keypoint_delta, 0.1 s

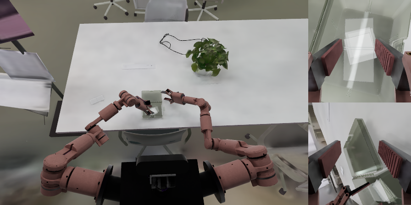R 84 1171 731, -67 55 50, 38 83 -41, 57. L -10 1201 625, 50 85 14, 27 0 -96, 50. Camera 1236, 1 87 50, 100 -1 0

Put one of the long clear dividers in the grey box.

R500500500498496502502504498 L500500500504501488497501512
